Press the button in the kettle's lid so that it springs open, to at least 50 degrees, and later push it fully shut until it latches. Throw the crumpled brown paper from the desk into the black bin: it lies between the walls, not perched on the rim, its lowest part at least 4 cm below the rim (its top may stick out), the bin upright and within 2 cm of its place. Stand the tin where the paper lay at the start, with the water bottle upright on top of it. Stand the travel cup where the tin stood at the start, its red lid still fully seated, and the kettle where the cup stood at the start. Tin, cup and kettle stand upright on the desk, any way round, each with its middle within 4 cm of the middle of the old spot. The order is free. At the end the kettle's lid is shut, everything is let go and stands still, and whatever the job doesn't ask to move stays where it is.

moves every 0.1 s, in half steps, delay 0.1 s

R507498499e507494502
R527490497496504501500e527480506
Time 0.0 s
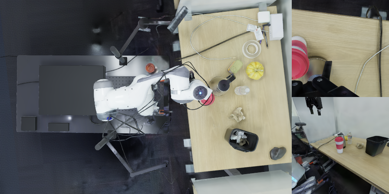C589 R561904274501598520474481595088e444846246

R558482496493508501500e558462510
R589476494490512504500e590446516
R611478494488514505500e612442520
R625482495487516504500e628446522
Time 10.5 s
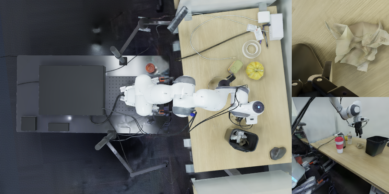C589 R656966225504599486563508577088e545854252

R513512485499506499500
R513510491499506499500
R510506491
R510506491500504500500
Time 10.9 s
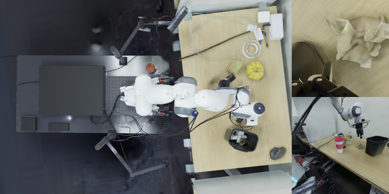C589 R659968222504599485566508575088e547856252

R509508489500506500500
R510508491
R506504495
hold
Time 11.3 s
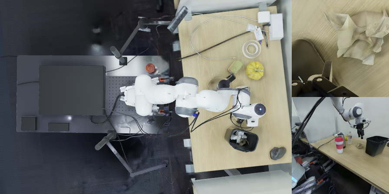C589 R660969220504599485568509573088e549858251

hold
hold
R500522497
R500546492
R502564487
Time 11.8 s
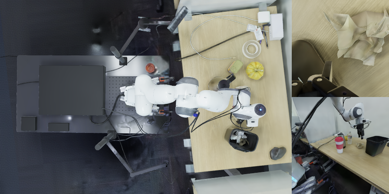C589 R660973220503599485568509573088e550859251

R503562489
R503554492
R505550493
R506534495
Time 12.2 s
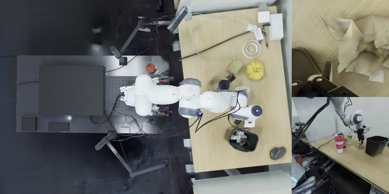C589 R660984218503599485568509573088e554864250

R504526496
R503522497
R502528496
R504528496
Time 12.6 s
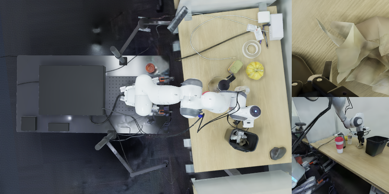C589 R660991217504599485568509573088e557867250

R504514499
R504510499
R503512497
R503518497
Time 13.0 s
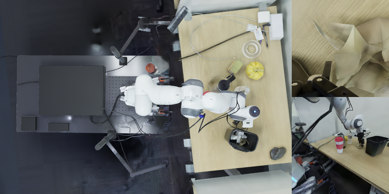C589 R661993216504599485568509573088e558869249

R503518497
R503514500
R503506500
hold
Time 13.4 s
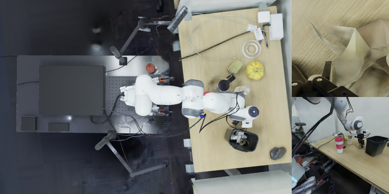C589 R661996216504599485568509573088e559871249

hold
hold
hold
R500502500500500500460
R500500500500500500460
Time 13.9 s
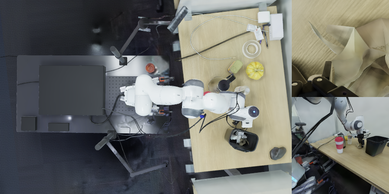C589 R661996216504599485568508573085e559871249

R500500500500500500460
R500500500499500499460
R499502499500500500460
R499500499500500500460
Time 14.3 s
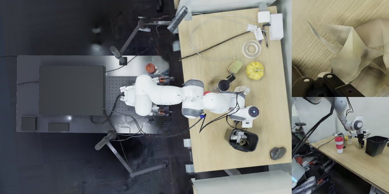C589 R661996216504599485568508573072e559871249

R499500499499500501460
hold
R500452500
R500404500
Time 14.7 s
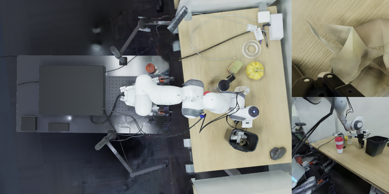C589 R661995216504599484568509573072e557868249

R497366497500504500490
R492374491500506500490
R497394481500510500490
R498394477499514501490
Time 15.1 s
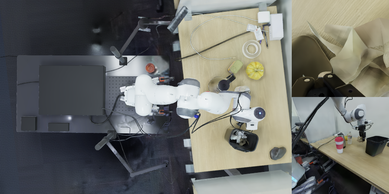C589 R661968214504599485571508570072e550859249

R497390470499518501490
R495396464500522500490
R495426450500530500490
R499446442501534501490
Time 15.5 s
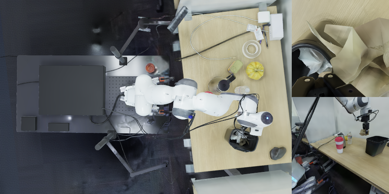C589 R660947206501599484582508556071e547856248

R500472441500536503490
R501490442500538500490
R501506442500538500490
R499512439500538500490
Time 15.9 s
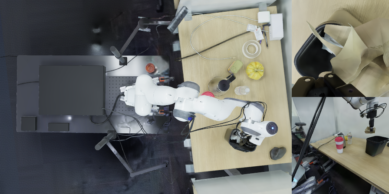C589 R659945193496599484595509531071e550859244

R499512442500536500490
R501510453500530500490
R500506465500524500490
R502500482500512500490
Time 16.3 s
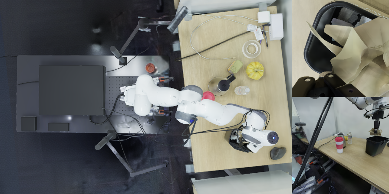C589 R658947182492599486599509509071e554865241

R502500485500510500490
R501502483500512500490
R501504477500512500490
R502504482500510500490
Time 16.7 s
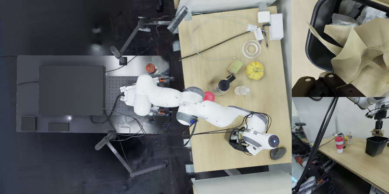C589 R658948179491599486600509502070e555867239

R502500490500508500490
R502500490500508500490
R501502486501508499490
R501502486501508499490
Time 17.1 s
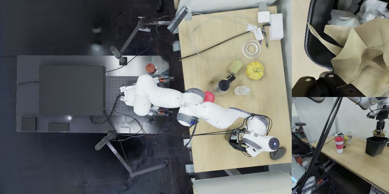C589 R658949176490599487599509495070e556870237

R502500493
hold
R503498503
hold
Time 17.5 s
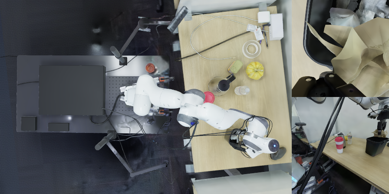C589 R658949175490599487599509493070e557871236

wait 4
R508518500499504501490
R517536504499506501490
R515548502
R508540500
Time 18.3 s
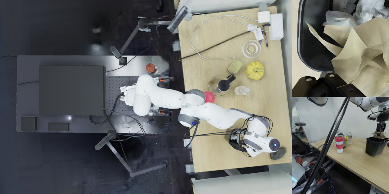C589 R660954176489599487599510490069e559874236

R501524499
R501512501
R501514501
R500514500
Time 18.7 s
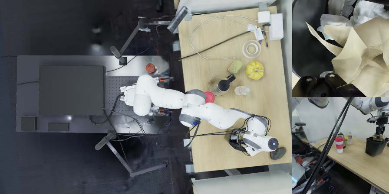C589 R660959176489599487599510490069e560876236

R500518500
R503516500
R503514500
R501514501
